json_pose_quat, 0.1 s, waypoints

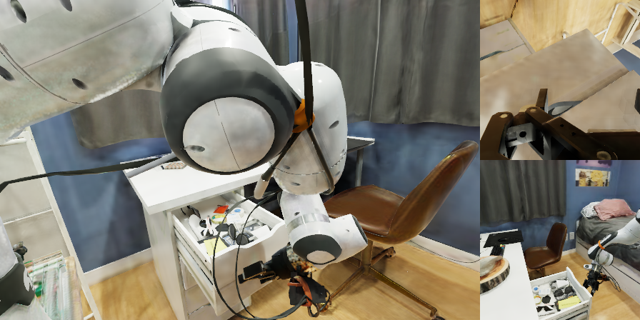R 469 53 -152, -41 66 -63, -84 -1 54, 83. Camera 138 -388 369, 57 77 -28, 79 -61 -6
{"arm": {"position": [0.469, 0.053, -0.152], "rotation": [0.049, -0.566, 0.704, 0.427], "gripper": 0.083}}

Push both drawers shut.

{"arm": {"position": [0.472, 0.066, -0.164], "rotation": [0.048, -0.571, 0.701, 0.425]}}
